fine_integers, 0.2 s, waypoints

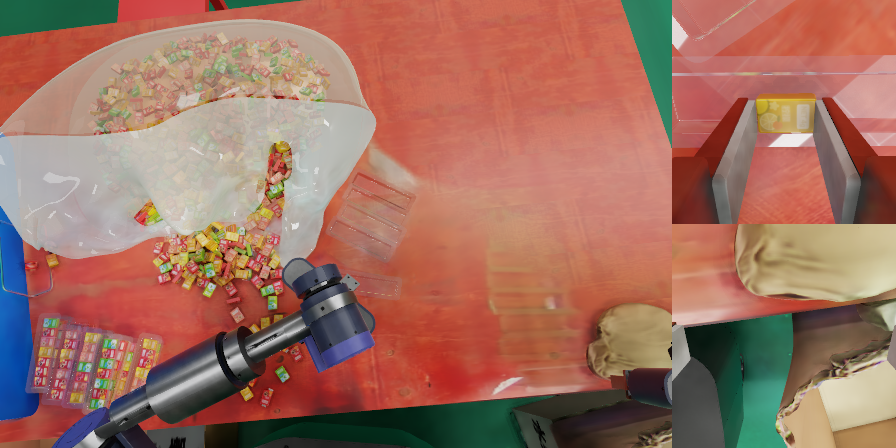R 415 -468 107, 2 0 -100, 2 -100 0, 90. L 503 21 30, 0 0 -100, -59 -81 0, 25. Camera 416 -41 853, 29 8 -95, 6 -100 -7
41460,-46811,10677,31376,369,315,8971,50255,2141,2989,29861,-9755,-33,2519

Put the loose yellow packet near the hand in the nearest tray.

41362,-46711,10479,31371,383,311,8972,50328,2223,2913,29858,-9742,-16,3810
